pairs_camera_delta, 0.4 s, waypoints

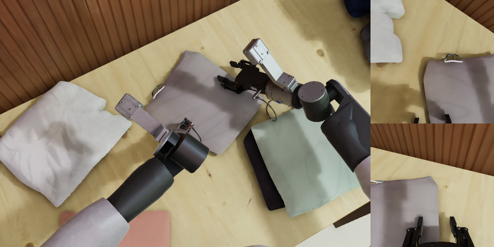R 112 -131 1179, -67 -31 68, 63 -71 30, 46. L -18 25 1126, -2 -11 99, 60 -80 -7, 45. Camera 1092, 0 -35 -94

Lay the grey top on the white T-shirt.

R: position x=+0 y=+0 z=+0 rotation rx=+0.0 ry=+0.0 rz=-0.1 grip=-46 | L: position x=+0 y=+0 z=+1 rotation rx=+0.0 ry=-0.2 rz=-0.4 grip=-45
